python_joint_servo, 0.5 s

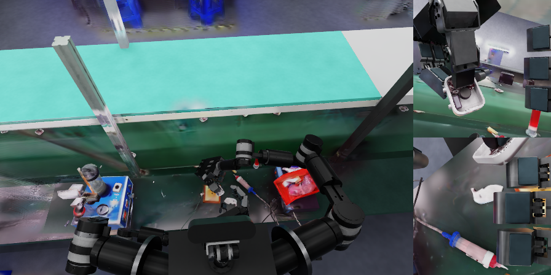R joints -21 70 12 -88 51 64 25, 326 -43 165, -44 -58 -68, -78 -12 61, 5, tips -111 -72 125, -93 -92 121, -61 -98 114, -39 -115 107. L joints 71 82 0 -81 93 37 -38, 257 -88 171, 90 27 -34, 43 -58 69, 59, tips -110 60 135, -119 126 136, -95 146 135, -71 165 128. Camera -154 39 1380, 55 -3 -84, -8 -100 -1
right.servo_j([-0.374, 1.228, 0.213, -1.530, 0.898, 1.118, 0.443])
right.gripper.move(0.005)
right.move_thumb(-0.111, -0.072, 0.125)
right.move_index(-0.093, -0.092, 0.121)
right.move_middle(-0.061, -0.098, 0.114)
right.move_ring(-0.039, -0.115, 0.107)
left.servo_j([1.242, 1.427, -0.005, -1.411, 1.622, 0.654, -0.670])
left.gripper.move(0.059)
left.move_thumb(-0.110, 0.060, 0.135)
left.move_index(-0.119, 0.126, 0.136)
left.move_middle(-0.095, 0.146, 0.135)
left.move_ring(-0.071, 0.165, 0.128)

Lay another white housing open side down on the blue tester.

right.servo_j([-0.483, 1.126, 0.482, -1.228, 1.434, 0.993, 0.213])
right.gripper.move(0.003)
right.move_index(-0.093, -0.092, 0.122)
right.move_middle(-0.061, -0.097, 0.114)
left.servo_j([1.200, 1.406, -0.005, -1.567, 1.747, 0.860, -0.948])
left.move_index(-0.120, 0.127, 0.136)
left.move_middle(-0.096, 0.147, 0.135)
left.move_ring(-0.072, 0.165, 0.128)
